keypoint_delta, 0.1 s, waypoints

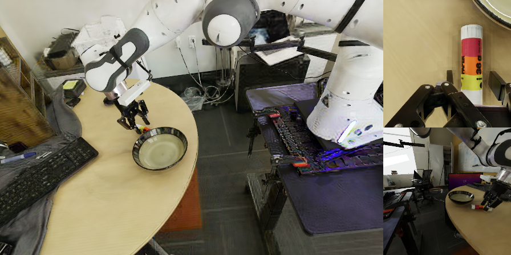R -270 607 635, 32 93 -17, -49 1 -87, 53. Camera 634, -8 70 71, 99 11 0

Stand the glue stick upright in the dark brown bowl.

R498501499492503498498502505
